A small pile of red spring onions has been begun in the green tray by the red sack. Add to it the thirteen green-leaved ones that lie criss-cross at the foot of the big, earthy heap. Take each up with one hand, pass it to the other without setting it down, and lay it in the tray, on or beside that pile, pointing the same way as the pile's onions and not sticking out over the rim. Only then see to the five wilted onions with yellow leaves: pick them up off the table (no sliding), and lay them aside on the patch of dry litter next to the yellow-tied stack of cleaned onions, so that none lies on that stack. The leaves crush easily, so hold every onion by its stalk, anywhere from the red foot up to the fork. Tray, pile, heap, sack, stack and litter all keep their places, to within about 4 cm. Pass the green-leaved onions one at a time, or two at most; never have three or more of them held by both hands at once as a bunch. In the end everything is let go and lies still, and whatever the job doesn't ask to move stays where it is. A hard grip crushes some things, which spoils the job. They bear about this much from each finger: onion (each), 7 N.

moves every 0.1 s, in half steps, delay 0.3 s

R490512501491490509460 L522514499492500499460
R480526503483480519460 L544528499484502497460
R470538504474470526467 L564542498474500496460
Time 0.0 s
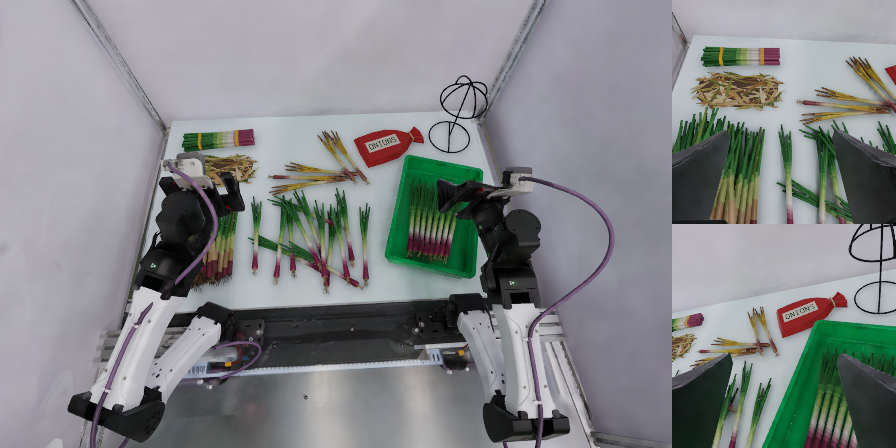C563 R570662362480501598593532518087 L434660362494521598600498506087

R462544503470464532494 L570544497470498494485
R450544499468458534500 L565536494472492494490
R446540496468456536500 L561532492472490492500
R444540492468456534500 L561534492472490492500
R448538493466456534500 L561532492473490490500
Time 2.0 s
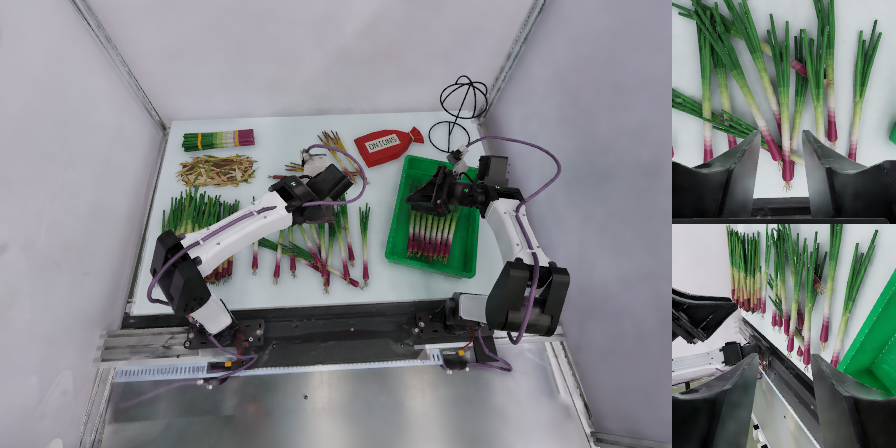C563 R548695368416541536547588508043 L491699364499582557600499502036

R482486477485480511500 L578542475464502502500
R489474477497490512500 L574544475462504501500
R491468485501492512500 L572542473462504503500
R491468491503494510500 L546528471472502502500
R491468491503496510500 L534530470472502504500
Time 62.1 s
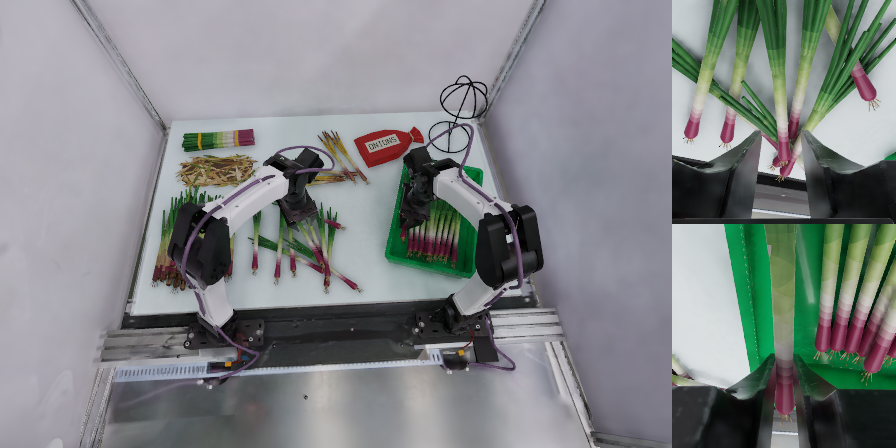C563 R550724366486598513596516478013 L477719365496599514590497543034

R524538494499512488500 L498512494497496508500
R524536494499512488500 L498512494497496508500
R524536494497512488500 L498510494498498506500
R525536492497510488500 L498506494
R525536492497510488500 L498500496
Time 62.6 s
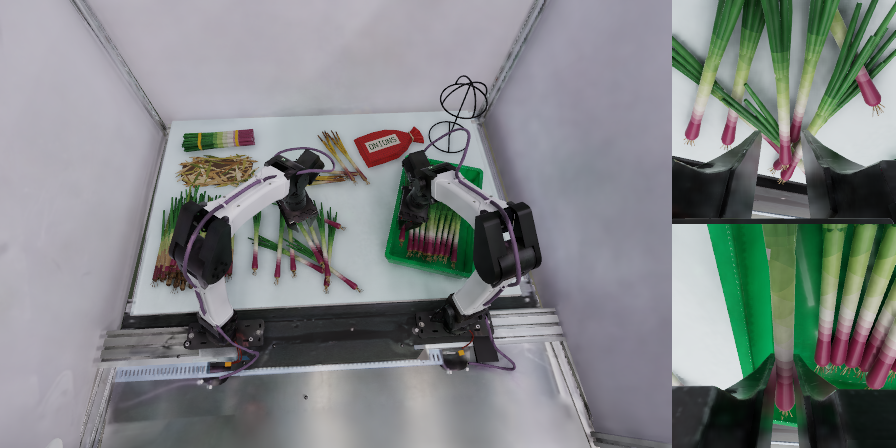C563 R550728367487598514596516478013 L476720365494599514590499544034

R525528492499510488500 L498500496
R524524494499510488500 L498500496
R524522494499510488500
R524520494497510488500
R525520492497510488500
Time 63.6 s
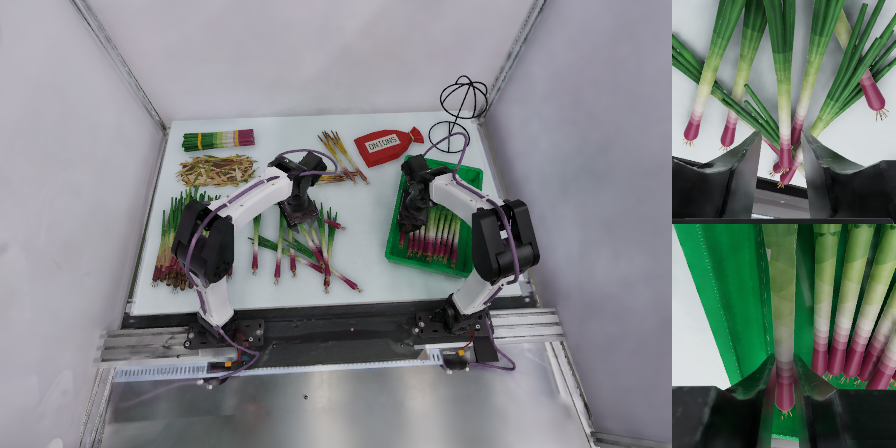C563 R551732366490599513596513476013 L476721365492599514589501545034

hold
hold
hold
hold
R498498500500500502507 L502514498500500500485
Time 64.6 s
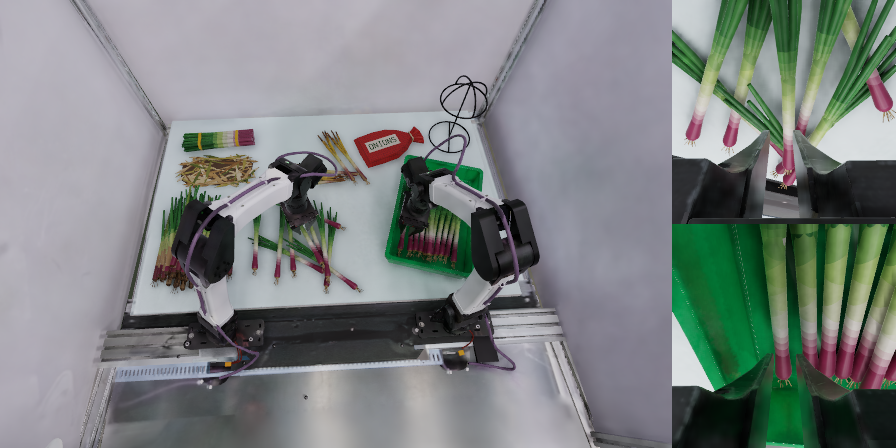C563 R553733366494599513596510473019 L476723363491599512590503544020

R496432504 L513522519508498495500
R496432502 L511514517506498496500
R498436496 L507516513506496496500
R498440496 L503516508
R498444496 L502516506
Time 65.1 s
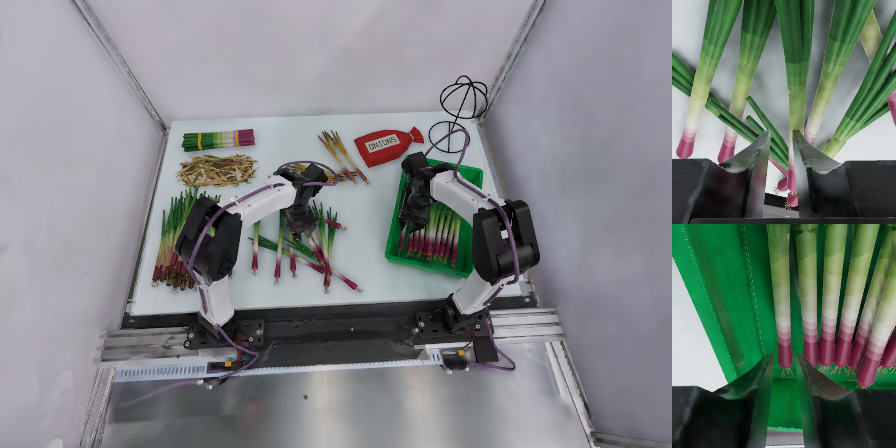C563 R553728367494599512596509473020 L476731363491599511590503544020

R498448496 L502516506
R498450496 L502516506
R498456498 L502516506
R498462500 L500520506
R498468500 L500524506
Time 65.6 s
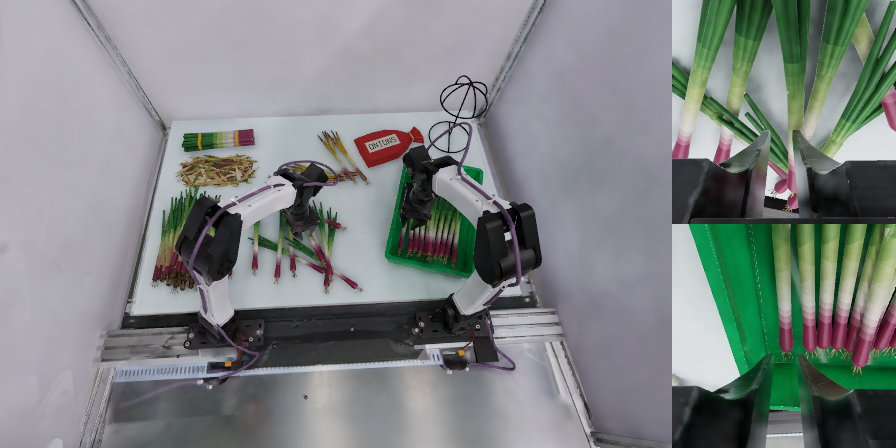C563 R553723366494599511596508473020 L477731363492599512590502544020

R496470500 L500526506
R496470502506498504500 L500528506
R496470502506498504500 L498528504
R496472502506500504500 L498528504
R496480502 L496528504
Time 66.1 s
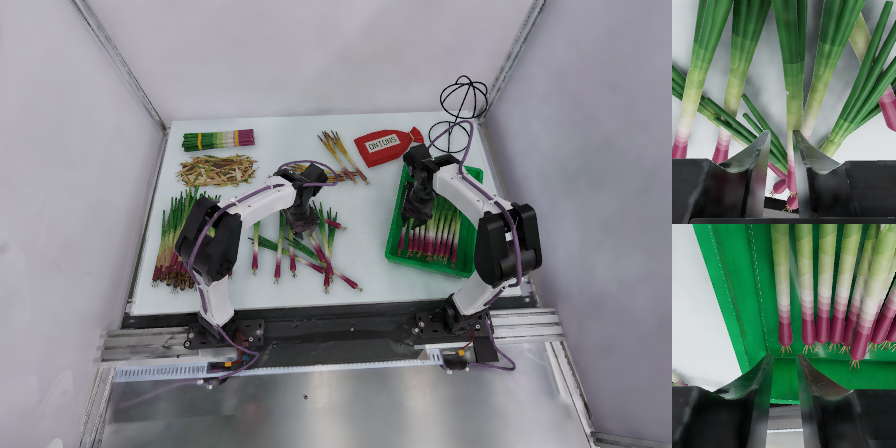C563 R553722366495599511596508472020 L477731363493599513590501544020

R496492498 L494528504
R498502498 L494528502
R498506498 L492528501500496506500
R498504500 L488528499498496506500
R500504500 L486526499497496508500
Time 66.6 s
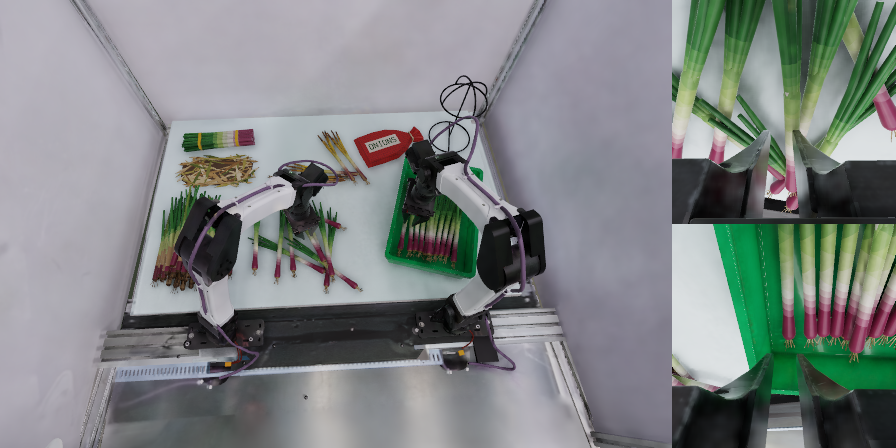C563 R553717366493599514596510473020 L478731364495599514590499544020

R500504500 L484526497497498508500
R500504500 L484524497497498508500
R500504500 L482524497495498508500
R500504500 L480522495495498510500
R500504500 L480522495495498510500
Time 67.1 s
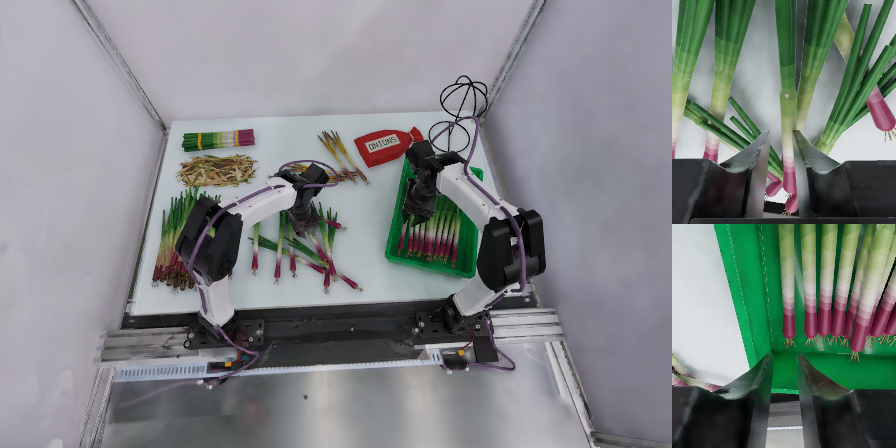C563 R553717366493599514596510473020 L479732365496599515590497544020

R500504500 L482518495495498508500
R500504500 L486506497
R500504500 L500490504
R500504500 L505484508504498496500
R500504500 L505486508504498496500
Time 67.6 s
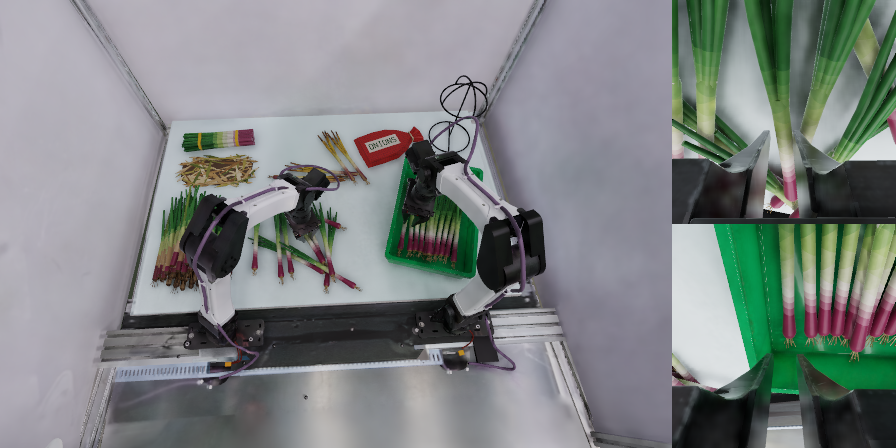C563 R553717366493599514596511473020 L477736363491599512590502545020

R500504500 L505486508
R500504500 L505486508
L505486508
L506486506
L506486506
L506488506
L506490506
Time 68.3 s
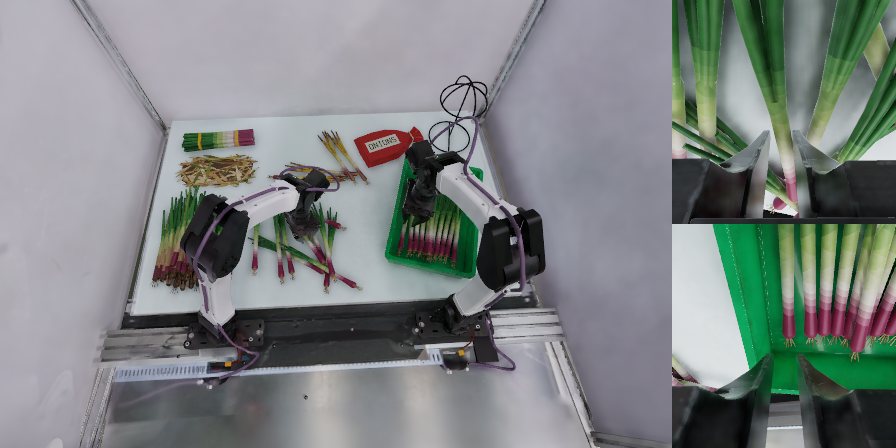C563 R553718366493599513596510473020 L477737363490599512589503545020

L506496506
L504500502
hold
hold
hold
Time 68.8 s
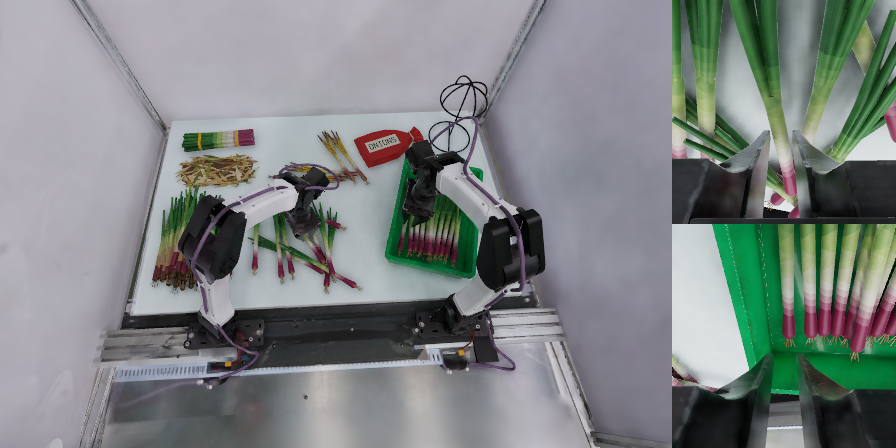C563 R553718366493599513596510473020 L477735364492599514589501545020

L500508500500496500500
L498512500500490500500
L498514500498486500500
L496518498498482500500
L496520498498482502500
L496522496498482502500
L494522496498486502500
L494522494496492504500
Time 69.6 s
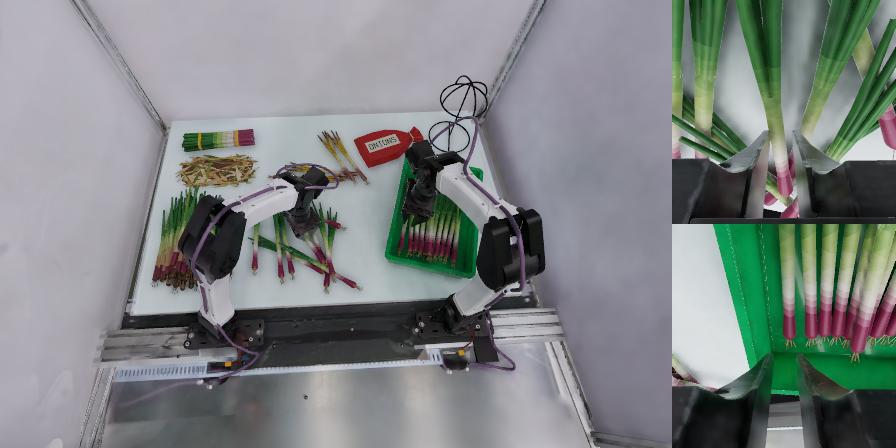C563 R553718366493599514596510473020 L477735364492599514586500551020

L492522493496496504500
L492522493496498504500
L492522493496498504500
L492522493
L492520493
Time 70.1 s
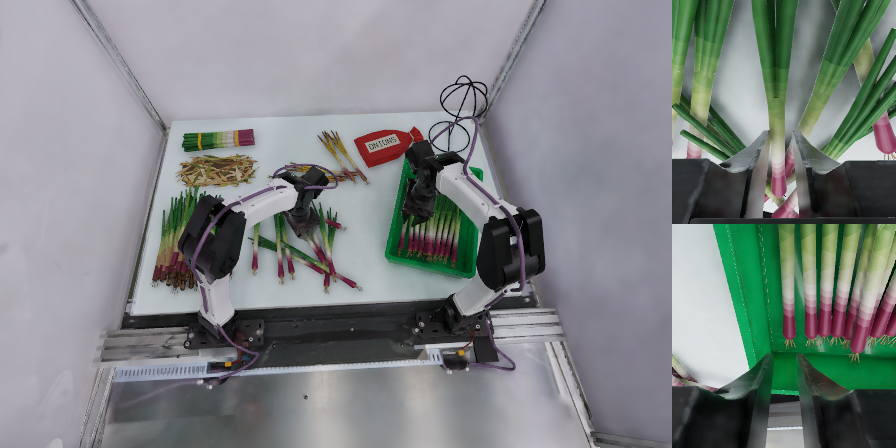C563 R553718366493599513596510473020 L478735365492599514583499556020

L496516496
L498508498
hold
hold
hold
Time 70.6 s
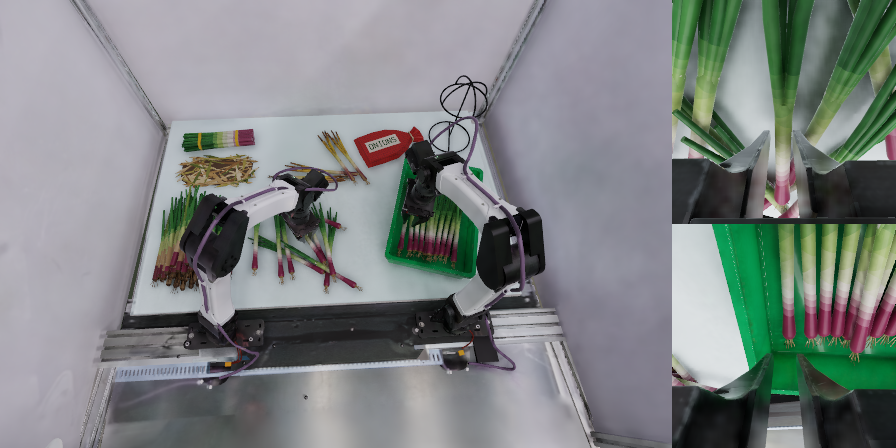C563 R553718366493599513596510473020 L477737364490599512582501557020

hold
L500498500500500500492
L500498500500500500492
L500500500500500500494
hold
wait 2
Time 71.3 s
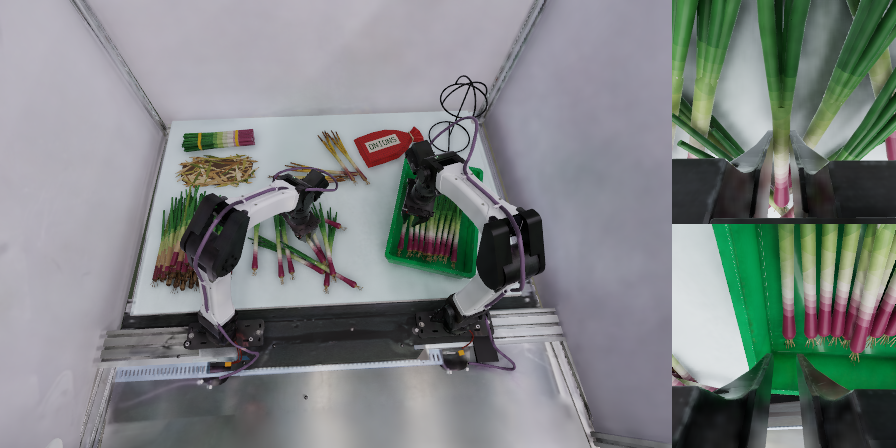C563 R553718366493599513596510473020 L477737364490599512582501557013

L500488498
L500480496
R494480500500498502523 L502458494
R488460499502498504523 L506438494
R476454500505494518516 L512416495507504492500
R466450502510492531500 L518400497513508485500
R456454501513488543500 L524400500520516471500
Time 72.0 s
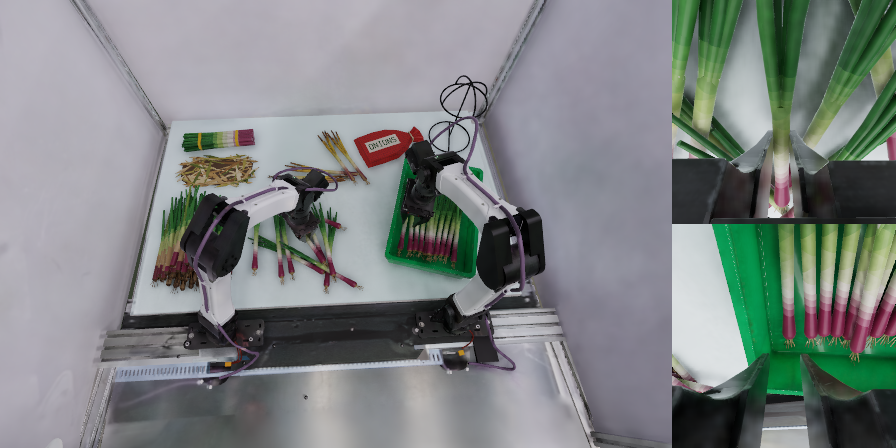C563 R553718366493599513596510473034 L476737363489599511582502557013

R450454503519484549500 L536406502525522462500
R450460505521484553500 L548424505527528456500
R446466504520482555500 L556444506525532454500
R441468508518482557500 L563458514525534450500
R439466510520480557500 L571460525528534446500
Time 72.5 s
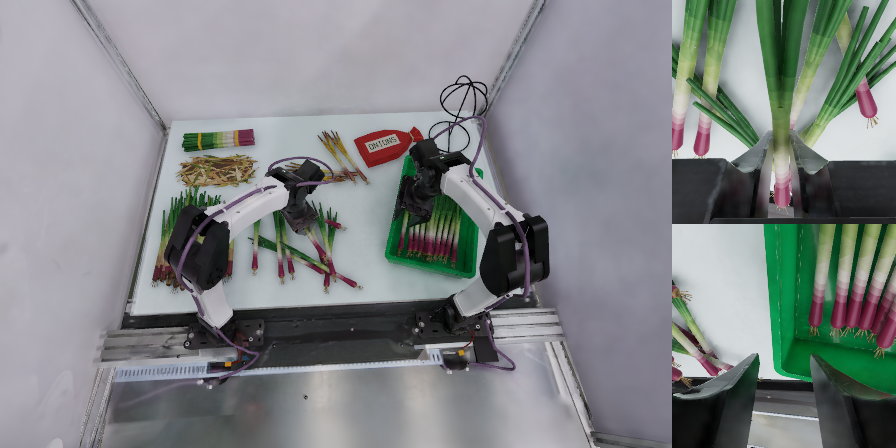C563 R547714365475596514593528477042 L478723363499598519584490554013

R439462512520480559500 L576460531528534442500
R439458510522480562500 L582454535530536440500
R439456510522480562500 L586450538530536438500
R439452510522482562500 L586448536530536436500
R437450512522480564500 L586444534530536436500
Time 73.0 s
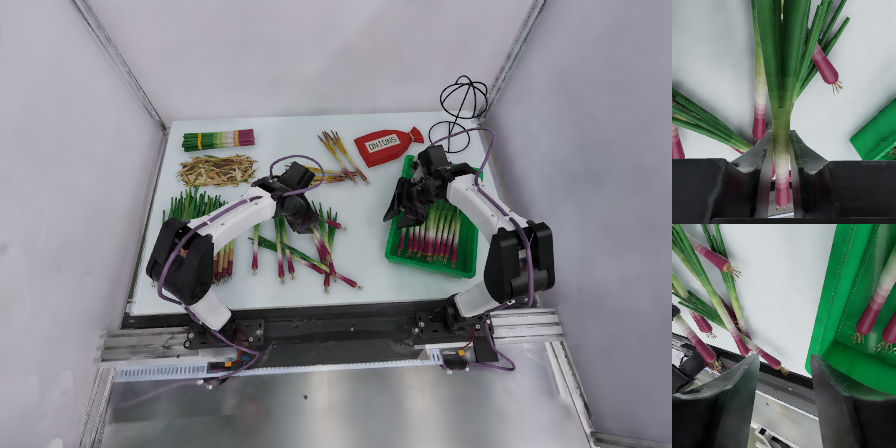C563 R539714364447584515582554484042 L485721364525593527585465540013

R439448512520482563500 L584444534530538434500
R441448512516482565500 L586444532528538434500
R441452510512482565500 L584448532526538434500
R457460509509486549500 L582454528522538435500
R471466508508490535500 L579454523520538437500
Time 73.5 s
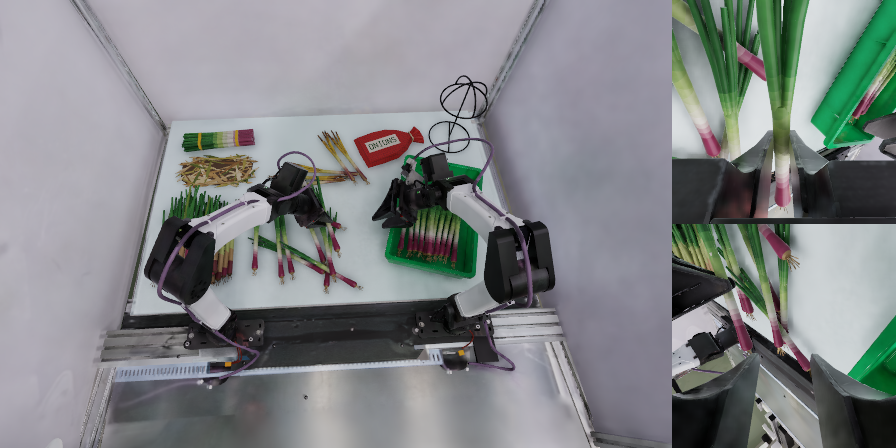C563 R529712364423562513562578494042 L496718369555578530574438524013

R483464509509494521500 L563450516520532447500
R489470507509496515500 L555448512517524457500
R492476503505496510500 L547448509516520467500
R494480502505496510500 L544452509514516475500
R496484500503496508500 L542460507511514479500
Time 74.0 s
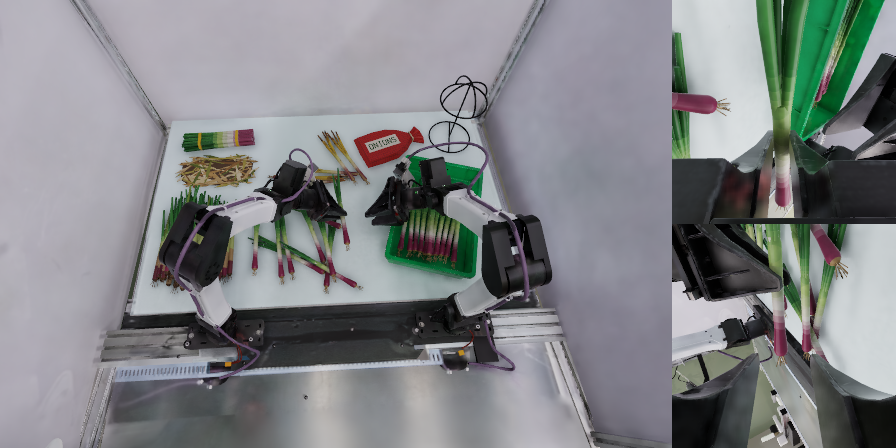C563 R524709365411545511545589498042 L506717374578557525556418511013

R498488500504498506500 L540456509511514481500
R500492500 L541450513513512481500
L543448511513514481500
L542450509513514481500
L538456503513514483500
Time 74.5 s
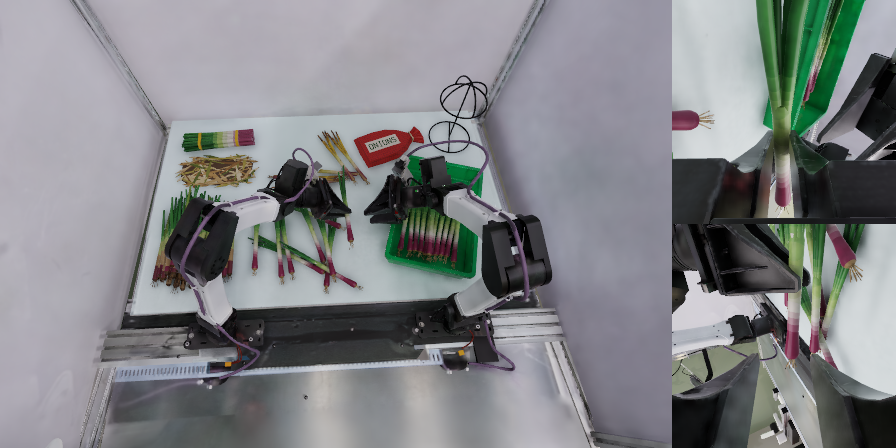C563 R523707366409541510541591501042 L509716376582552524551415510013

L534458498513514485500
L530458496513514485500
L530458496513514485500
L528458496513514485500
L528458496513512485500
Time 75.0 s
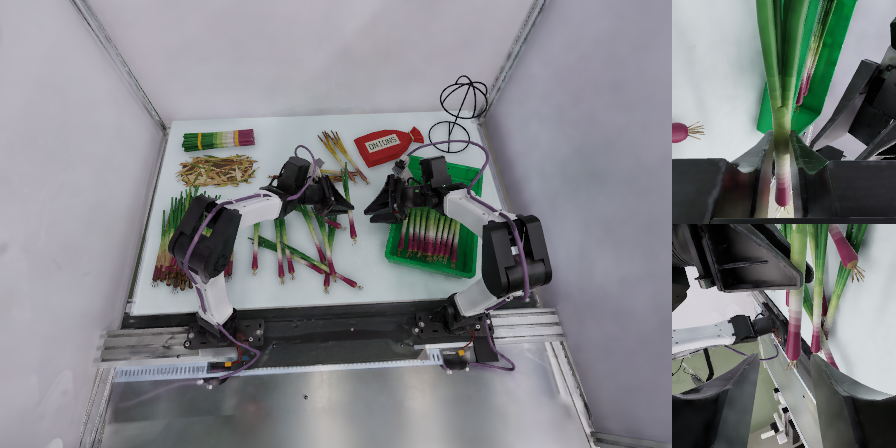C563 R523707366409540510540591501042 L511715378583550524549413509013

L526462498511512487500
L518472499509508491500
L508484501504504496500
hold
L496506500
